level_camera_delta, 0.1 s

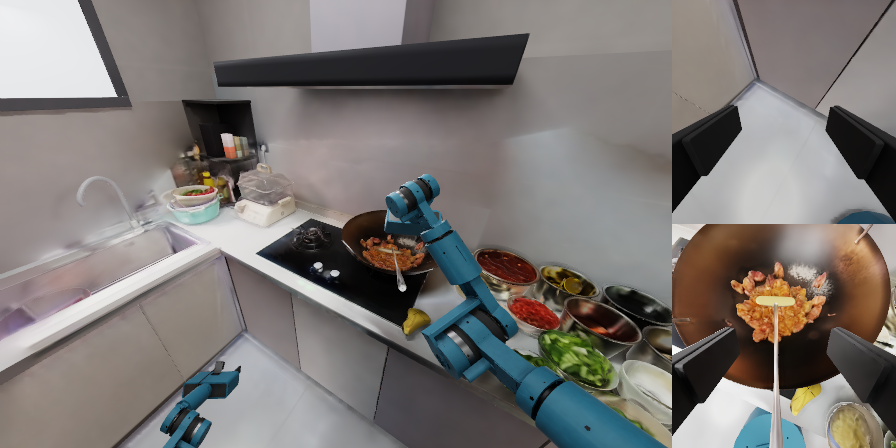R 232 419 645, 11 81 58, 98 0 -18, 72. L -404 919 474, 1 67 74, 100 -3 1, 72. Base. Camera 701, 0 50 87, 100 -1 0

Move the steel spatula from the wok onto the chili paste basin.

R500500500500500500500 L500500500500500500500 B509496510
